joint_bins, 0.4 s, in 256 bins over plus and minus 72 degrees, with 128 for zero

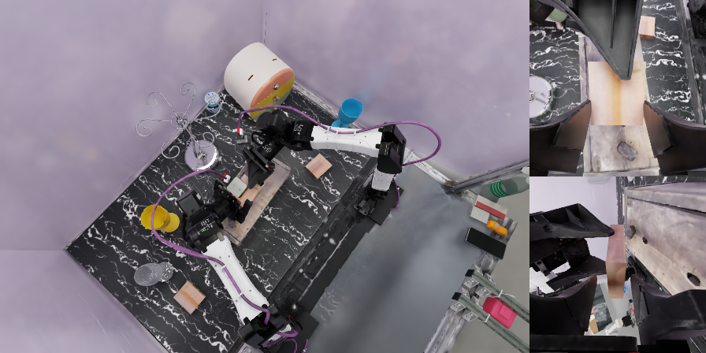R joints 22 106 87 -18 -54 58, 362 9 240, 13 92 -38, -5 -38 -92, 49. L joints -17 110 105 -60 58 58, 366 59 235, -3 -88 -47, -100 2 3, 72. Camera 207 161 1056, 16 -23 -96, -79 -62 1

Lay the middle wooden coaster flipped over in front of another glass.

117 123 137 102 121 115 139 130 125 124 130 127 126 89
